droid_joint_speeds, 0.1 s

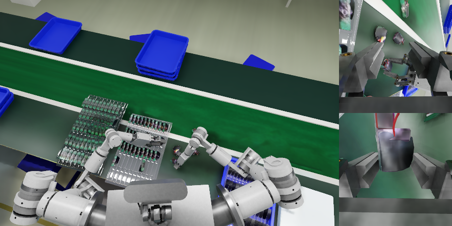R joints 124 -86 -120 -86 37 100 12, 270 -111 49, -7 20 -98, 67 -72 -19, 46. L joints 64 102 -72 -90 -39 75 -48, 384 3 169, 5 -76 -64, 5 -64 76, 38. Camera -84 -30 1399, 49 -2 -87, -5 -100 0

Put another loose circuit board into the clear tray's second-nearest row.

[-0.04, 0.36, 0.34, 0.13, 0.97, -0.74, 0.91, 0.46, 0.00, 0.00, 0.00, 0.00, 0.00, 0.00, 0.00, 0.47]
